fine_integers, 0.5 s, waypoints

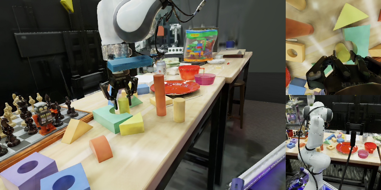R 452 381 52, 0 0 -100, -1 100 0, 51. Camera -72 596 275, 82 -48 -32, -52 -85 -8
45180,38113,5181,230,-31377,-1,5080

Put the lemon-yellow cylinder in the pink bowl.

44987,37823,5550,202,-31443,0,15
